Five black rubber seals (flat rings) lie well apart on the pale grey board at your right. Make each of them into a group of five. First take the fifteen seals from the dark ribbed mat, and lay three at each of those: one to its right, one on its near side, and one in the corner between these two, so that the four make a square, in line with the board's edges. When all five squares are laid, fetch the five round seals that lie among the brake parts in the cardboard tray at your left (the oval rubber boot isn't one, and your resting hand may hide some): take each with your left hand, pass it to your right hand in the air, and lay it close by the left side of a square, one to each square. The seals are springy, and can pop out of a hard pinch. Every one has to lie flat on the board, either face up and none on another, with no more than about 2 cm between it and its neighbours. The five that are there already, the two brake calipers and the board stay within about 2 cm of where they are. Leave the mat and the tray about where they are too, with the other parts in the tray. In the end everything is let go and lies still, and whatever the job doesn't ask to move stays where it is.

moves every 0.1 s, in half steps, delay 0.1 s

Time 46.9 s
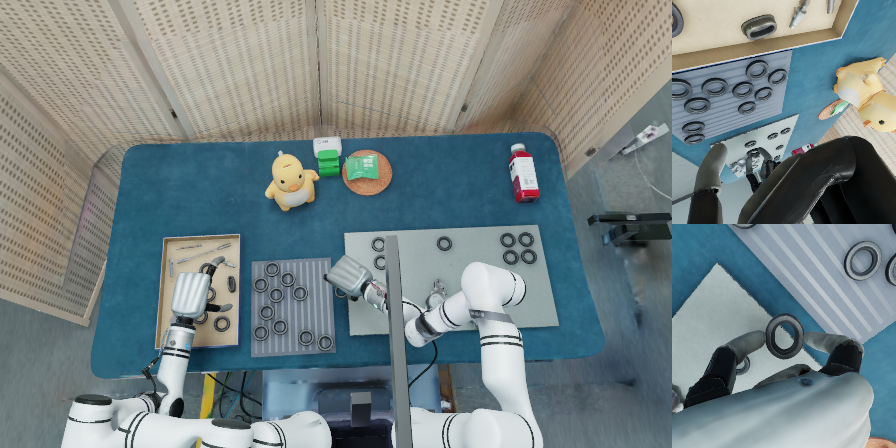C569 R516815326501600497428502570037e582717301 L433793323560568542484458589102e397726245

R647488528502534496500
R645490524502536496500
R645492522502536496500
R645494516502534496500
R649494514502534496500
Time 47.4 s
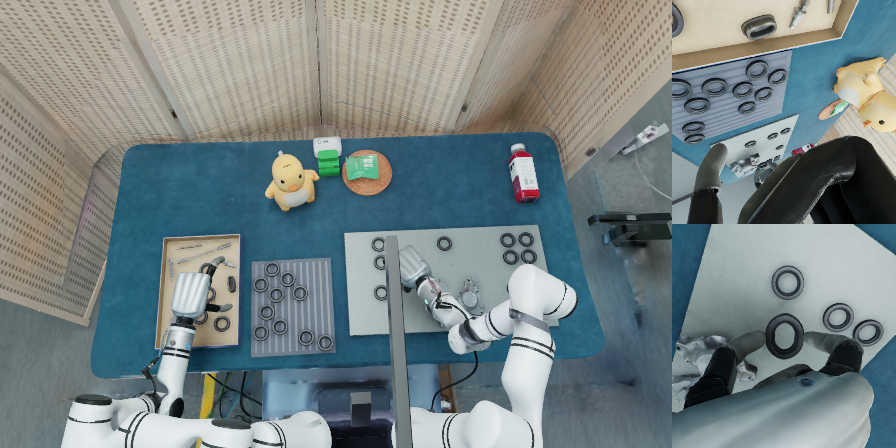C569 R553813332504600499453503588037e601712296 L433793323560568542484458589102e397726245

R650498510502534496500
R650500508502532496500
R648502504502532496500
R650504503502534494500
R648508496500534494500
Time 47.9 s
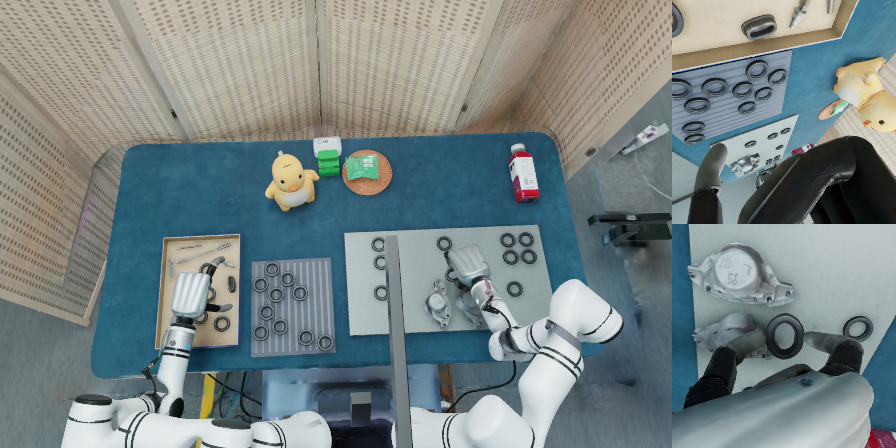C569 R591813334506600499482502598037e616710286 L433793323560568542484458589102e397726245

R649510494502532496500
R647518490502532496500
R647524486500532494500
R639534484500530494500
R631544479500528496500
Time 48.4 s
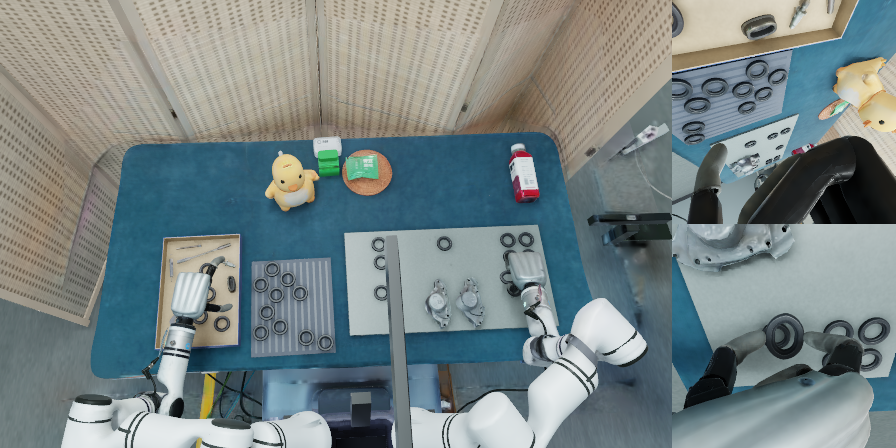C569 R625817332509600499508500600037e623712278 L433793323560568542484458589102e397726245

R597558479500522498500
R569564486500516498500
R527558491498508500500
R508544496
R496526500500500502527
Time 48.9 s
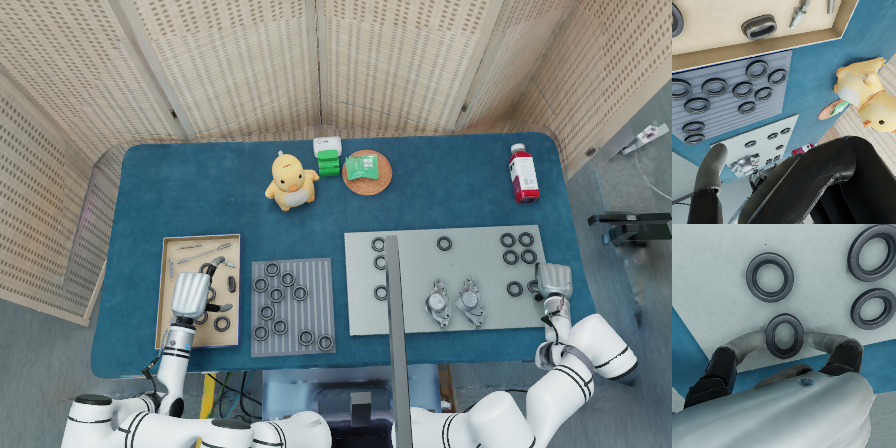C569 R644831329511599498523500597037e625724274 L433793323560568542484458589102e397726245

R498514500500500502527
R498504502500500500512
hold
R496502502
R496500502
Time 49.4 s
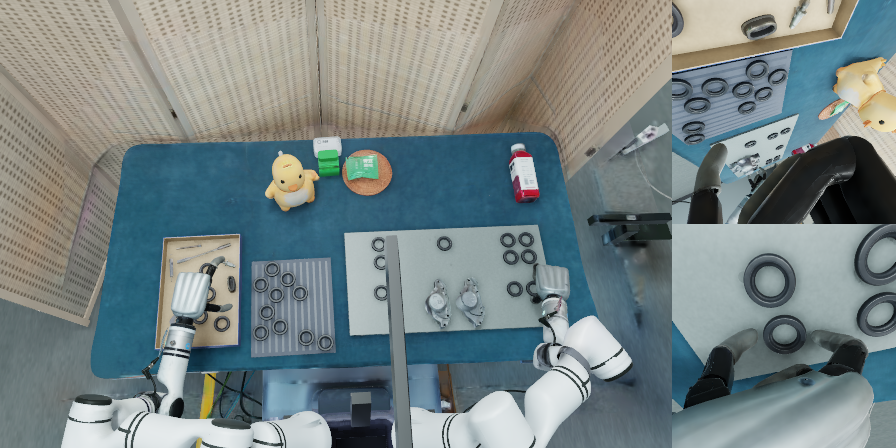C569 R644832329511599497523500597054e625727274 L433793323560568542484458589102e397726245

hold
hold
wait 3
R500488500
R500478500
R490458505500498500500
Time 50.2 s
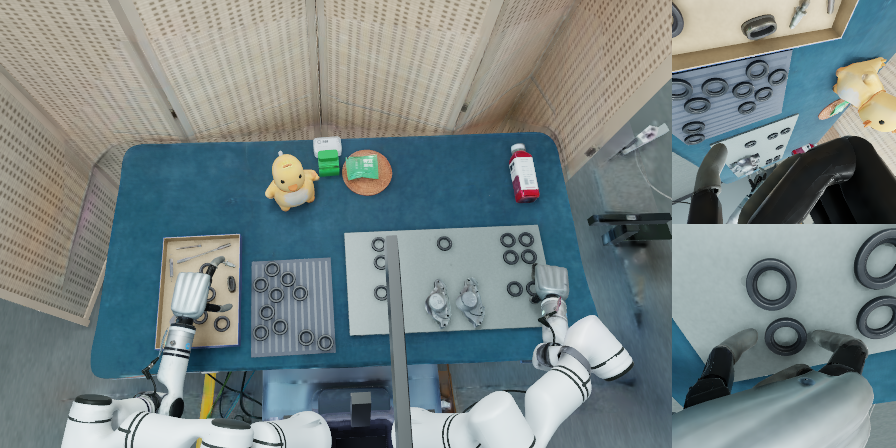C569 R643831329510599497523500597054e625725274 L433793323560568542484458589102e397726245

R475446509500496502500
R435442520500490506500
R400446524499486510500
R372458527499482514500
R371468523499482512500
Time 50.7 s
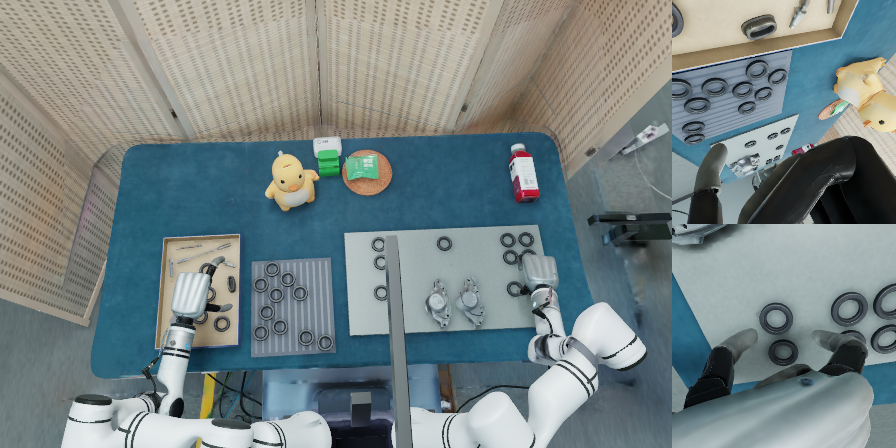C569 R624818333504600497513503599054e623713279 L433793323560568542484458589102e397726245

R363478516497480514500
R361484512497480514500
R361490506497482514500
R358494500497482514500
R356498492497480514500
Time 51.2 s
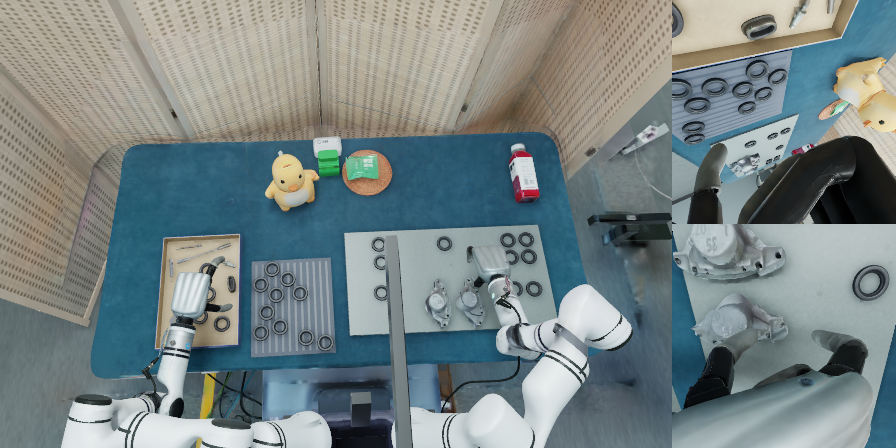C569 R589814335494600494496505600054e615710286 L433793323560568542484458589102e397726245

R357498486497480516500
R359502478497480516500
R361504474497480514500
R362508466497480514500
R362508462497480514500
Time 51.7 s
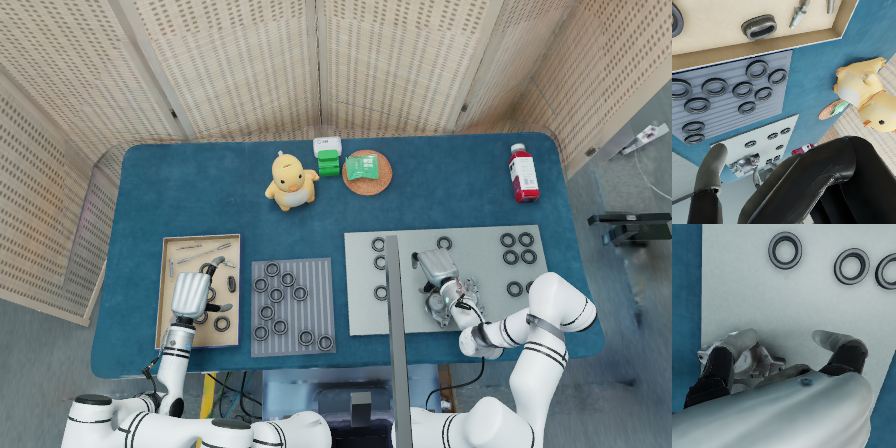C569 R556814331484598491479506598054e605716293 L433793323560568542484458589102e397726245

R364512454497480514500
R365512450497480514500
R369514444497482514500
R371516443497482514500
R375520435497480514500
